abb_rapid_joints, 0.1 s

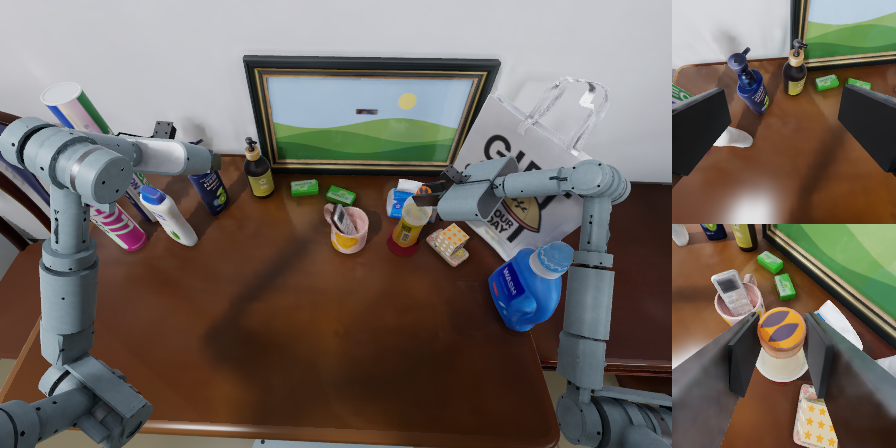R joints 154 -86 -83 -84 36 92 -48, 709 -198 220, 45 54 -71, 77 -64 0, 33. L joints -141 -97 121 -123 13 108 -20, 695 275 336, 66 -5 -75, -8 -100 0, 88. Base. Head 0 57. Camera 262 0 785, 54 0 -84, 1 -100 1
T_ROB_R: MoveAbsJ [153.7,-86.1,-83.2,-84.3,36.0,91.6,-47.9], vmax, fine, tool0;
T_ROB_R: g_MoveTo 33.0;
T_ROB_L: MoveAbsJ [-141.5,-96.8,121.3,-122.6,13.2,107.8,-20.3], vmax, fine, tool0;
T_ROB_L: g_MoveTo 87.6;
Set_base [0.0,0.0,0.0];
Set_head [0.0,57.3];

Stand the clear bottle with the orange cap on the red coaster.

T_ROB_R: MoveAbsJ [153.5,-86.1,-83.3,-84.3,35.9,91.6,-47.9], vmax, fine, tool0;
T_ROB_R: g_MoveTo 26.9;
